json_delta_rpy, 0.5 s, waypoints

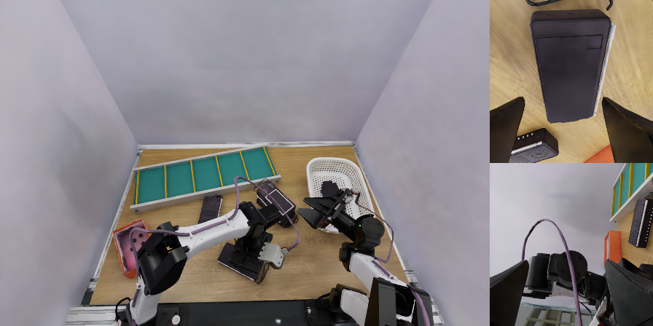R 269 -215 236, 71 70 11, 11 5 -99, 85. L 177 -12 66, -22 -7 -97, -87 47 16, 86. Camera -66 -8 887, 62 -3 -78, -5 -100 -1

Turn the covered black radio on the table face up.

{"right": {"position": {"x": -0.2, "y": 0.1, "z": 0.1}, "grip": 1.00}, "left": {"position": {"x": -14.2, "y": 5.5, "z": -36.9}, "rotation": {"roll": -0.9, "pitch": -2.3, "yaw": 0.4}}}
